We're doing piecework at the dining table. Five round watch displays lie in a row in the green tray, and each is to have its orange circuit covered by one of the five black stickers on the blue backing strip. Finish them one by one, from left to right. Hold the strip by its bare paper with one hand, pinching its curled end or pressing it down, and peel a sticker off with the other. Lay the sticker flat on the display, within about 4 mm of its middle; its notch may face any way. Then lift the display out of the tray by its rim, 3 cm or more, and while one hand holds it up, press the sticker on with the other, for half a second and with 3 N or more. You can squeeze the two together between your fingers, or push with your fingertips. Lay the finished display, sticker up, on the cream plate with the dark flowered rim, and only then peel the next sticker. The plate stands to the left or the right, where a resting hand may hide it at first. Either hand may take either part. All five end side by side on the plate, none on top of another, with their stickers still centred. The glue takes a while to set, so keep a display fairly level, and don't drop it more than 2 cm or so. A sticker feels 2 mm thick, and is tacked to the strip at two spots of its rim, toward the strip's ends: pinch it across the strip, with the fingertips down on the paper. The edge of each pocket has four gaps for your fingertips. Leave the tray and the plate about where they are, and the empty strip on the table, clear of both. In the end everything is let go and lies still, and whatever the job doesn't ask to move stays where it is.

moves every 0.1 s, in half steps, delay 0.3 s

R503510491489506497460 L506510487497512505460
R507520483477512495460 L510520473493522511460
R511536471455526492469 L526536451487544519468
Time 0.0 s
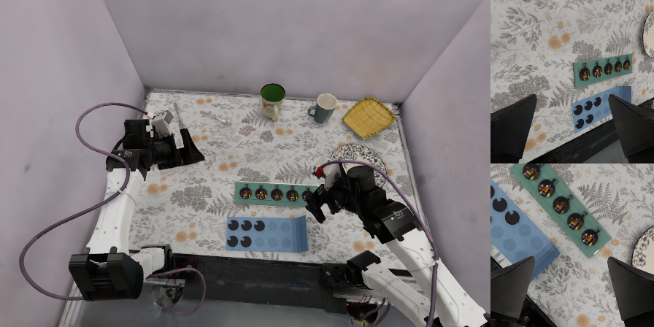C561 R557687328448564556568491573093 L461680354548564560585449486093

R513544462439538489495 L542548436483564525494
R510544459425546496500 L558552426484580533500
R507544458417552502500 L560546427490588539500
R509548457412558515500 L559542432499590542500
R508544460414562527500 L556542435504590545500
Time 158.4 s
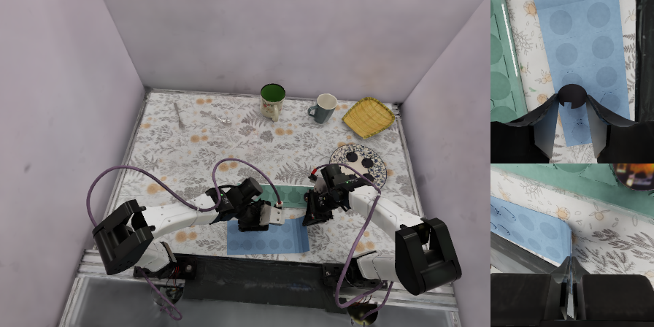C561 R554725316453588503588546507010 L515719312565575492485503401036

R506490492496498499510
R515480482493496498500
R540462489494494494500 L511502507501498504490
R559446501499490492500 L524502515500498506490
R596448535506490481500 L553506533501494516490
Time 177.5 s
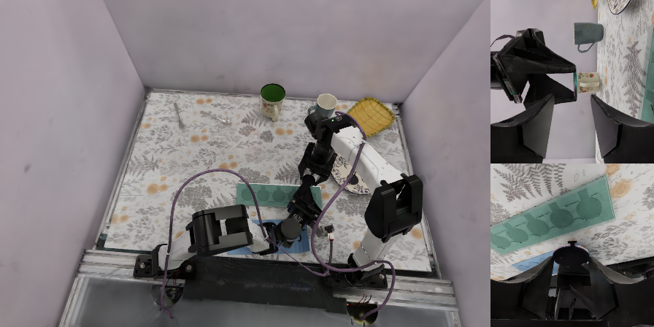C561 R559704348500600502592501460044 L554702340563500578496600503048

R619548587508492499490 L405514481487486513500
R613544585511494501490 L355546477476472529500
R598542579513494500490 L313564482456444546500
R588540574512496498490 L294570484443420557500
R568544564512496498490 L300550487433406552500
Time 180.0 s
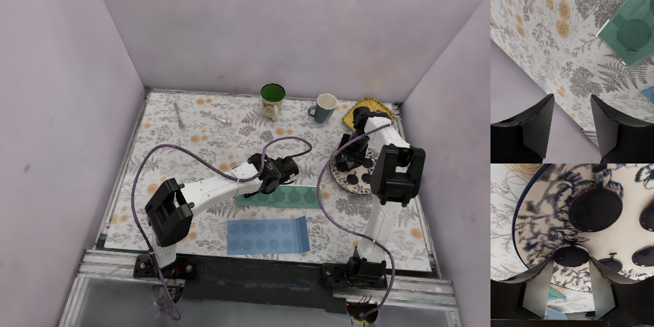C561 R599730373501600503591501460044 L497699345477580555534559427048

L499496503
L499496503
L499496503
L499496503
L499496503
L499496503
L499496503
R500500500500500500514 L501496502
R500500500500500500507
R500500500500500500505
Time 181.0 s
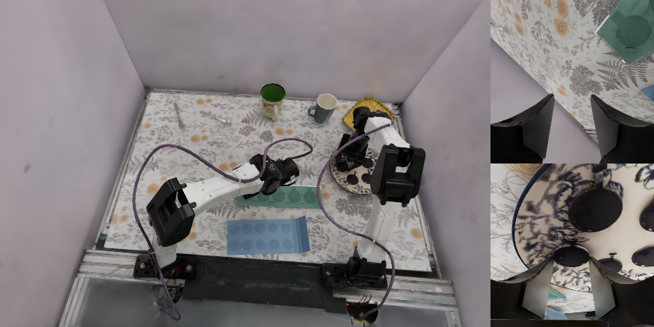C561 R599730373501600503591501460044 L497699345477580555533560427048

R493500504
R492500503
R492500503
R494500502
R496500501
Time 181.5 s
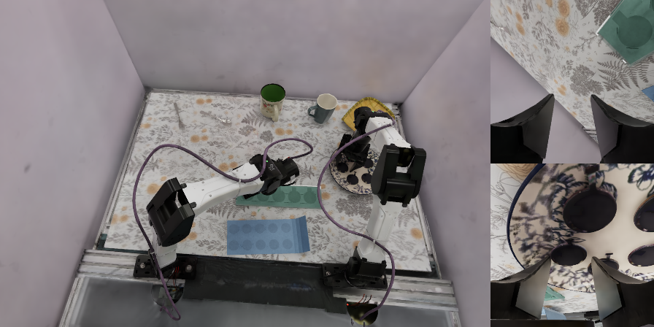C561 R600730372501600503591500459051 L497699345477580555533560427048

R496500501
R495490497
R496480493498500501500
R496452487494500502500
R496424480492500503500
R495388472
R496362463
R496360455501500502500
R496356457507500502500
R497378465509500501500
R497402473509500501500
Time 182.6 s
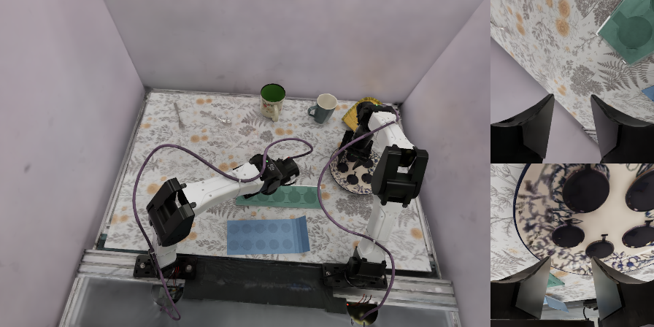C561 R599719370501600499591499459051 L497699345477580556533560427048

R497432480
R496452482
R497456486
R499456490
R499456490506500500500
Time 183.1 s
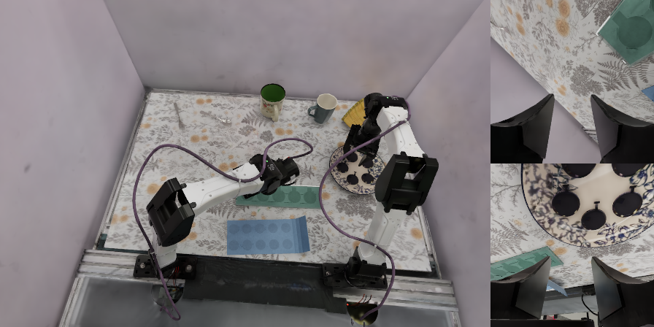C561 R599708367501600501591499459051 L497699345477580556533560427048

R497456492506500500500
R498460494507500502500
R499470498
R499486498
hold
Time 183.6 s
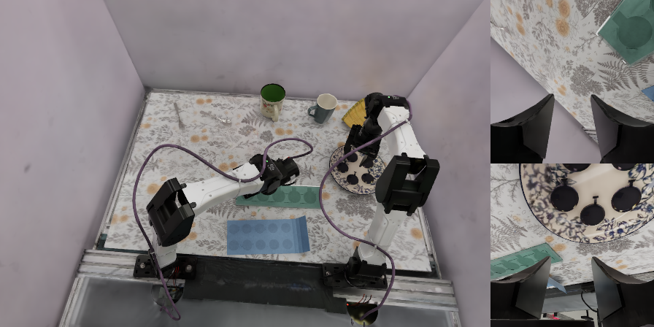C561 R599704366501600503591500459051 L497699345477580556533560427048

R502508499
R503508501
R503508501
R503508501
R501508502
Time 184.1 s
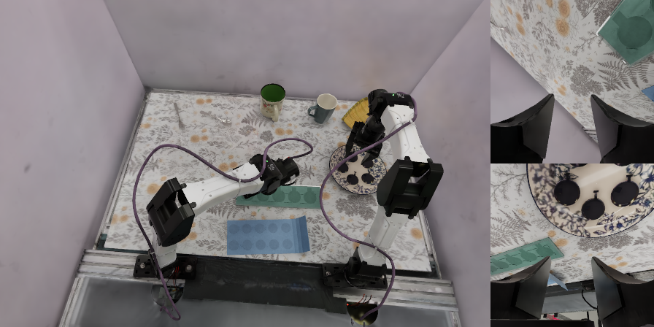C561 R598701366501600504591501459051 L497699345477580556533560427048

R501508502
R501508502
R500508500
R500508500
R500508500
R500508500
R500508500
R500506500
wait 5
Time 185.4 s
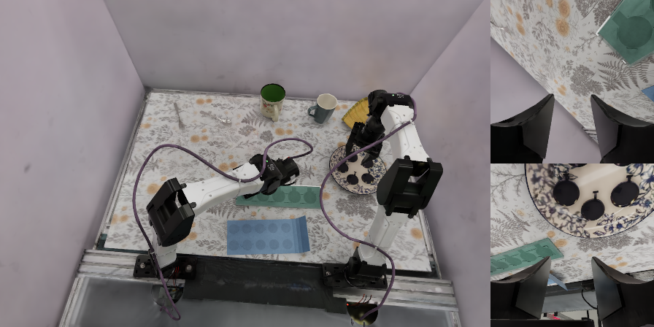C561 R599702366500600504591501459051 L497699345477580556533560427048

hold
hold
hold
hold
hold
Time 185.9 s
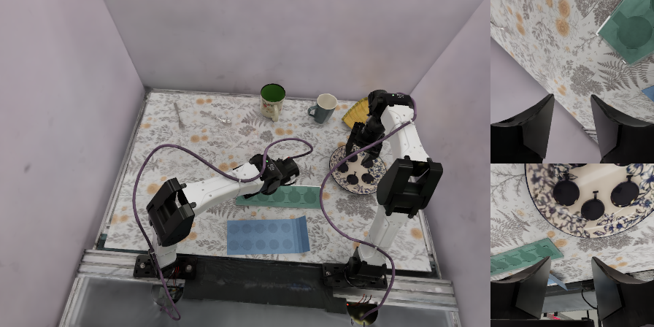C561 R599702366500600504591501459051 L497699345477580556533560427048

done
